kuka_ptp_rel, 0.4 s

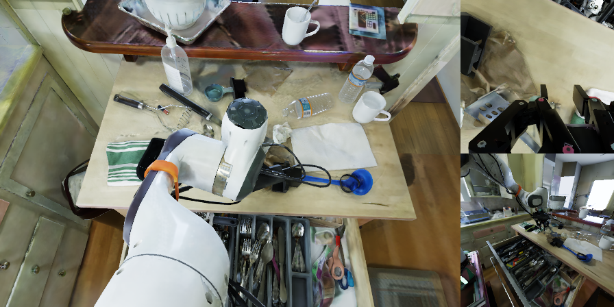R joints -9 13 -2 -112 5 132 -39, 620 -110 101, 12 3 -99, -41 91 -2, 38. Camera 309 -111 802, 46 3 -89, 9 -100 1

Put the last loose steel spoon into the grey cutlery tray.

PTP_REL {A1 2.73, A2 13.46, A3 1.59, A4 19.02, A5 -1.03, A6 -5.08, A7 0.91}
GRIP(38.3)
